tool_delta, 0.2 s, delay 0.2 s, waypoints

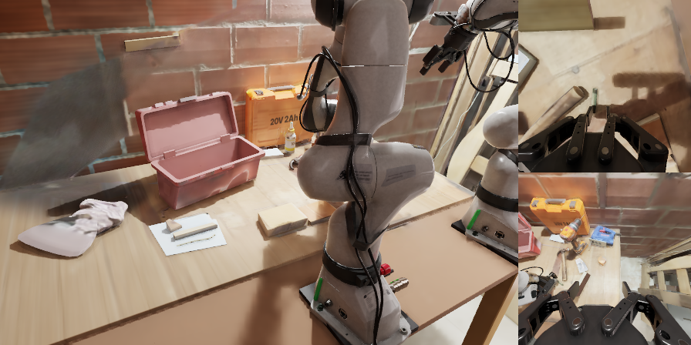R 580 249 1171, -23 87 43, 89 1 46, 90. L 274 605 1019, -1 100 -1, 2 -1 -100, 33. Camera 633, 0 48 88, 100 0 0

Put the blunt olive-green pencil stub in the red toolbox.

L507489515501501500492
